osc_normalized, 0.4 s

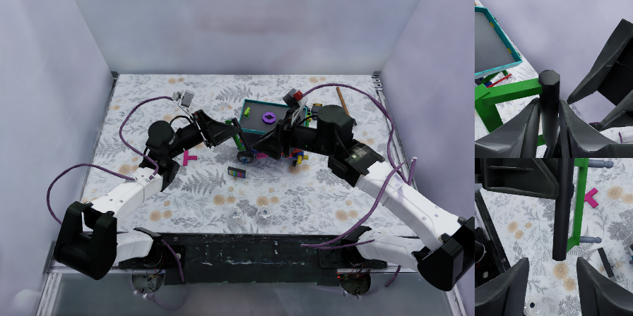R 233 -22 293, 42 88 -22, 79 -47 -38, 38. L 278 50 290, 48 -87 14, -62 -22 75, 14. Camera -194 36 937, 50 1 -86, 0 -100 -1

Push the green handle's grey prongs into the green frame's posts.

[0.000, 0.000, 0.000, 0.000, 0.000, 0.000, 0.19, -0.007, -0.004, 0.004, -0.003, 0.002, 0.004, 1.00]
